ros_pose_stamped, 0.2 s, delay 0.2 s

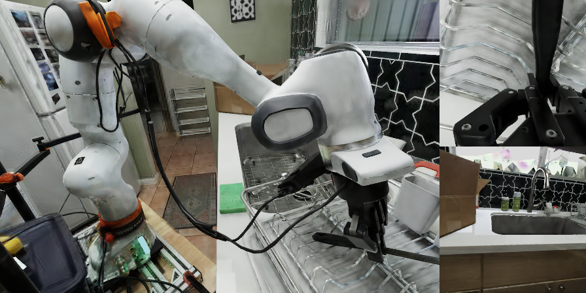R 236 -608 325, -1 -34 -94, 100 -3 0, 17. Camera -113 -626 683, 60 67 -44, 70 -70 -11
pose: {position: {x: 0.2360, y: -0.6083, z: 0.3249}, orientation: {x: 0.708, y: 0.685, z: -0.125, w: 0.119}}
gripper: {position: 0.0165}

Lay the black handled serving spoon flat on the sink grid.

pose: {position: {x: 0.2364, y: -0.6058, z: 0.3262}, orientation: {x: 0.708, y: 0.685, z: -0.124, w: 0.119}}
gripper: {position: 0.0000}
